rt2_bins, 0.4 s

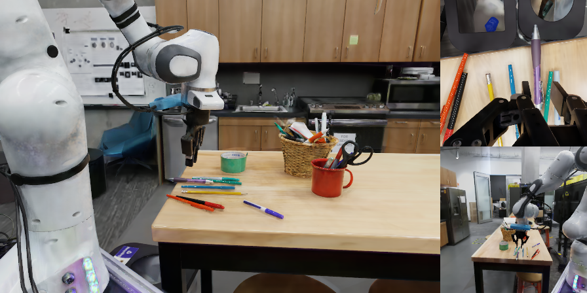R 382 51 74, -2 16 -99, 91 40 5, 26. Camera -199 -513 337, 76 60 -27, 62 -79 -1

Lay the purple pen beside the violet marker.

0 129 140 128 117 127 133 178
